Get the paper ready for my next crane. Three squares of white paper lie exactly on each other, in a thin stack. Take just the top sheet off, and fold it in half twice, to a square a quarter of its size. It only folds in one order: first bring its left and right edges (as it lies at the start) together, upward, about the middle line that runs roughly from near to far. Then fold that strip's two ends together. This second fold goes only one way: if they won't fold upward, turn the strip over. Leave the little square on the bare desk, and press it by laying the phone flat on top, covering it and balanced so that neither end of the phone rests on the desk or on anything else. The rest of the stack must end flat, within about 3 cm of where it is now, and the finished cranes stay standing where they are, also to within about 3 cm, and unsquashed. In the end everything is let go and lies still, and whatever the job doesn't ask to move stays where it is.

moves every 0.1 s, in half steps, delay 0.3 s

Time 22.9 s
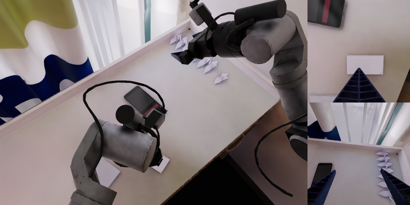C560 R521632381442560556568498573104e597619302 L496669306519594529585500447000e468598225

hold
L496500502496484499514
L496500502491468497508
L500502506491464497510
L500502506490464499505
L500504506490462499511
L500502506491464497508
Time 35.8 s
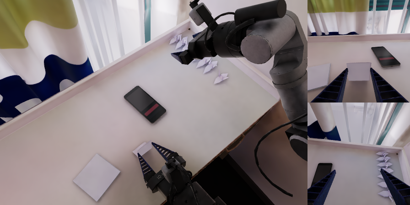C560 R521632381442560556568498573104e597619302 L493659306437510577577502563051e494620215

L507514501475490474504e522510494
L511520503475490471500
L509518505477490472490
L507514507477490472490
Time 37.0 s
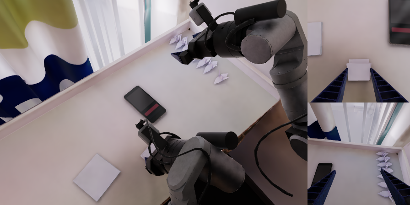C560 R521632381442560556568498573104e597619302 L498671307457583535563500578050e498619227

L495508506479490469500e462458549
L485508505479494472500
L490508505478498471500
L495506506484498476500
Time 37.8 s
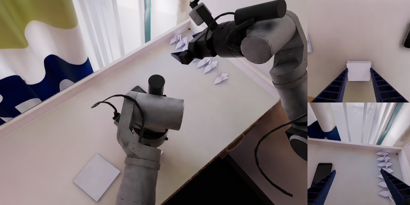C560 R521632381442560556568498573104e597619302 L498676308496600504556499583050e493608243

L500502500500500500505
hold
hold
hold
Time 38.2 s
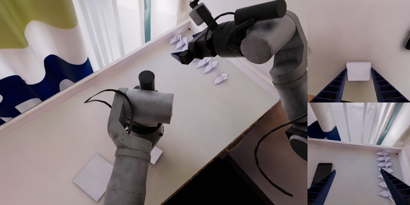C560 R521632381442560556568498573104e597619302 L497676308500600500555500583056e490604246

hold
hold
L500498500500500500511
L500498500500500500511
L500482500503500506513e474484498
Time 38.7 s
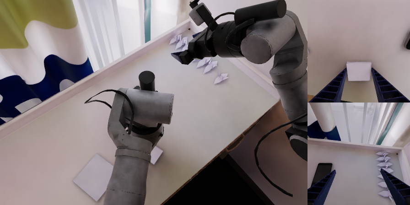C560 R521632381442560556568498573104e597619302 L497676308500600500555500583055e489604246

L500468500506500508507e464480494
L496474504506504508500
L500492503
hold
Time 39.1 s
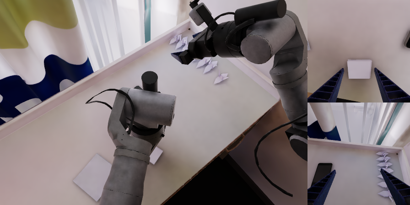C560 R521632381442560556568498573104e597619302 L497674308498600501554500584070e487603245

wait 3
R490508490494500495500 L491486497503502506500
R480518481488500489500 L486472495506506508500
R462526467487500488500e485482530 L473466482509508508500
R456536459485502486500e488482530 L458466474509506508500e444480463
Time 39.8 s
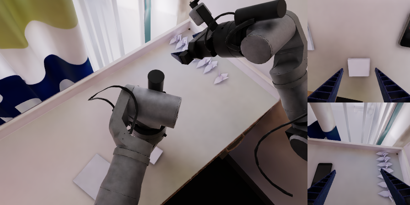C560 R521632381443561555568498573104e597619302 L497672308495600503555500583071e484601244

R471526473491498489500 L470478480504504507500e451474476
R468526473493498490500 L466480484506506508500
R464536466491500489500 L457478476507506507500
R462530464491500492500e489484523 L458484474506504505500
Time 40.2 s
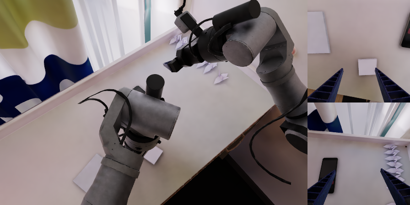C560 R515638375449570550569499573104e593616307 L490666305489599509558499581071e477600238

R467532468491500492500e494480530 L463484476506506505500e462478464
R465538467491500486500 L453484472507506507500e456470459
R466532466490500490500 L456486477504504507500
R468532470491500492500e475482515 L464488477503506506500
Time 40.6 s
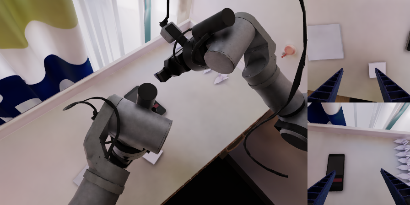C560 R508644368453576545569500572104e589614309 L482662300485598513562499579071e470596232

R465542467491500489500e472476518 L454488470506506505500
R469534471493498490500 L458490474506504505500
R469536471490500490500 L460492476506504505500
R467546468488502489500 L453490472507506507500e476476450
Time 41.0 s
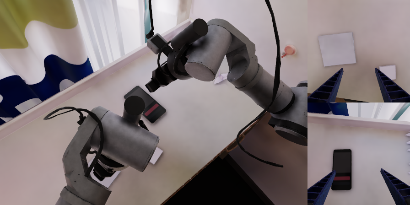C560 R502650363458581541570500572104e584611311 L474659296481597517565499576071e464592226

R471538473493500490500e471474514 L457492473504502507500e480476457
R481536479493500490500e475470521 L464494474503504506500
R486536489494500489500 L461494474506506505500
R484534485491500492500 L457494473506504505500
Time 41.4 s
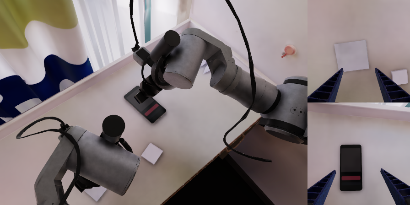C560 R495658356464587535570500572104e576607311 L463657291476595522567499574071e459589215

R491520489494500495500 L480496486
R498512496496500496500e489478514 L483498489503502503500
R497510497496500496500e491474519 L481498488
R500508506498500493500 L478498485500502503500
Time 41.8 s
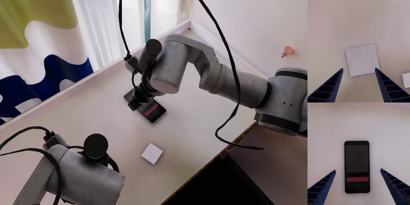C560 R491665352470591530570500572104e571602313 L455656286473593526569499572071e456585207

R500508500 L484496491503502503500
R499506499497500497500 L488498492
R500506497 L490500490
R497504497497500497500e493482513 L491498495501502501500
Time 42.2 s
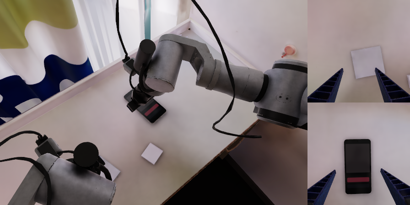C560 R491668352473592527570499572104e568598315 L451655283472592528570500571071e456583202

R497506497e493480513 L490498493
R502504507500500497500 L490498493
R501504501 L494498495
hold
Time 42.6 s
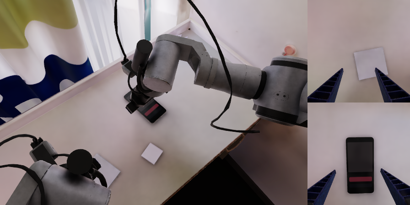C560 R490669351474594525570500572104e567596316 L448655282471591530571500570071e455582200

hold
hold
hold
hold
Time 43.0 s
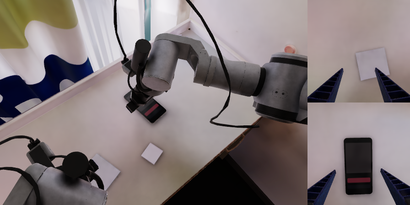C560 R491669351476594524570500571104e566595316 L447655281471591530571500570071e455581199

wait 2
R500506503
R500514503
R500524503
R500528503
R503524503500502497490
R503518503501502499490
R502512504500500500491e500492508
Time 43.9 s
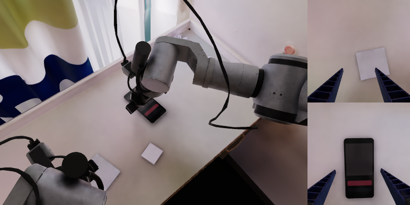C560 R490672352475594524570500572104e565594316 L447655281471591530571500570071e455581199

R504512501500500500495e502490510
R507504510503500497489
R503502503501500499491
R499500501500500500479
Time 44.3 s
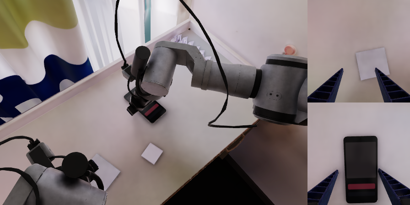C560 R490676351475594523570502571093e564594315 L447655281471591530571500570071e455581199

R500502500500500500483
R500502500500500500491
R501502499500500500491
R501502499500500500491
